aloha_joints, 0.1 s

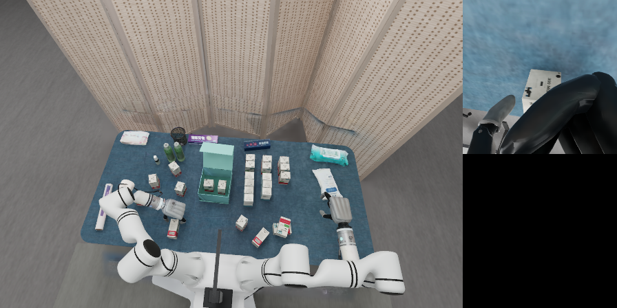R joints -1 -56 4 -94 -93 86 9, 301 -421 263, 36 58 -73, 89 1 45, 51, tips -22 92 128, -32 139 135, -30 88 80, -45 93 66, -61 88 57. L joints -49 -85 26 -41 141 80 -23, 235 271 47, -38 14 -92, 0 -99 -15, 58, tips -4 82 135, 11 135 145, 18 90 83, 33 90 74, 51 91 69. Camera -86 -44 1317, 50 4 -86, 7 -100 0
[-0.861, -1.476, 0.457, -0.707, 2.461, 1.394, -0.405, 0.56, -0.004, 0.082, 0.135, 0.011, 0.135, 0.145, 0.018, 0.090, 0.083, 0.033, 0.090, 0.074, 0.051, 0.091, 0.069, -0.016, -0.979, 0.072, -1.639, -1.630, 1.498, 0.154, 0.50, -0.022, 0.092, 0.128, -0.032, 0.139, 0.135, -0.030, 0.088, 0.080, -0.045, 0.093, 0.066, -0.061, 0.088, 0.057]

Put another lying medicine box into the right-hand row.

[-0.836, -1.528, 0.455, -0.637, 2.459, 1.410, -0.417, 0.62, -0.004, 0.082, 0.135, 0.011, 0.135, 0.145, 0.018, 0.090, 0.083, 0.033, 0.090, 0.074, 0.051, 0.091, 0.069, -0.016, -0.979, 0.072, -1.639, -1.630, 1.498, 0.154, 0.55, -0.022, 0.092, 0.128, -0.032, 0.138, 0.135, -0.030, 0.088, 0.080, -0.045, 0.093, 0.066, -0.061, 0.088, 0.057]
